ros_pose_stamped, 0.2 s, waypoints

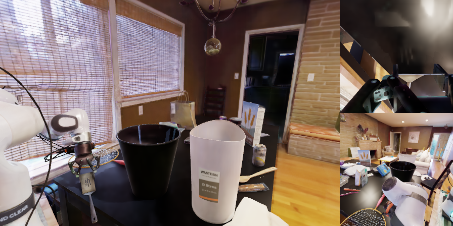R 268 192 35, -12 -46 -88, 97 -25 0, 55. Camera 18 -608 517, 69 69 -21, 71 -71 0
pose: {position: {x: 0.2676, y: 0.1917, z: 0.0353}, orientation: {x: 0.766, y: 0.593, z: -0.193, w: 0.152}}
gripper: {position: 0.0550}

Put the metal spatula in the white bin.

gripper: {position: 0.0148}
